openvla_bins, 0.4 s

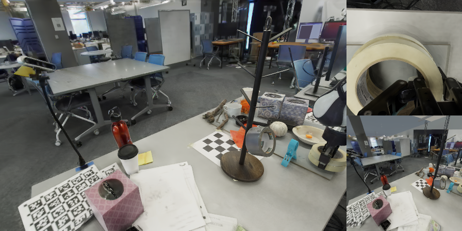R 582 189 657, 5 89 46, -79 32 -53, 22. Camera 539, -6 -88 -46

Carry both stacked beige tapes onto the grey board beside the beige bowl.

129 132 130 128 128 128 0
